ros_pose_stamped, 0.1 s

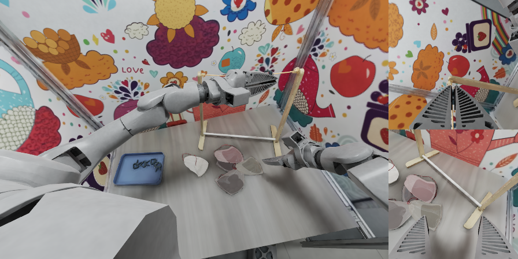R 441 -151 142, 47 31 -83, 70 -70 14, 119. L 532 -68 462, 51 -85 -17, -35 -2 -94, 6. Base. Head 15 54. Camera 52 41 819, 56 24 -80, 22 -97 -14
right_pose: {position: {x: 0.4414, y: -0.1515, z: 0.1421}, orientation: {x: -0.874, y: -0.387, z: -0.291, w: 0.048}}
right_gripper: {position: 0.1188}
left_pose: {position: {x: 0.5315, y: -0.0676, z: 0.4620}, orientation: {x: -0.316, y: 0.696, z: -0.640, w: 0.073}}
left_gripper: {position: 0.0060}
base: {forward: 0.0000, left: 0.0000, turn_left: 0.000}
head: {pan: 0.257, tilt: 0.947}

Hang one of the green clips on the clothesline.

right_pose: {position: {x: 0.4415, y: -0.1517, z: 0.1421}, orientation: {x: -0.874, y: -0.386, z: -0.291, w: 0.048}}
left_pose: {position: {x: 0.5380, y: -0.0672, z: 0.4612}, orientation: {x: -0.316, y: 0.696, z: -0.640, w: 0.073}}
left_gripper: {position: 0.0000}
